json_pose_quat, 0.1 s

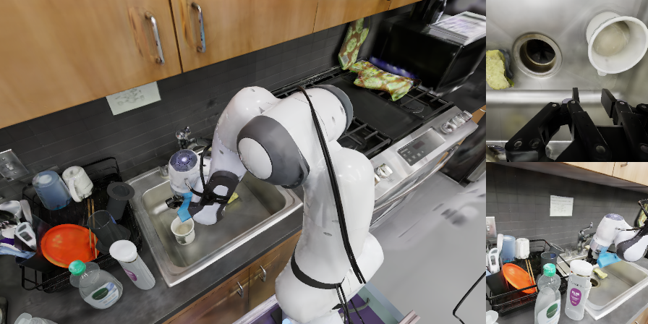R 515 141 141, 31 0 -95, -1 100 0, 37. Camera -93 278 972, 58 -37 -72, -54 -84 0
{"arm": {"position": [0.515, 0.141, 0.141], "rotation": [0.155, -0.007, 0.988, 0.001], "gripper": 0.037}}

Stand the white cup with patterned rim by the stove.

{"arm": {"position": [0.480, 0.144, 0.108], "rotation": [0.153, -0.004, 0.988, 0.001], "gripper": 0.038}}
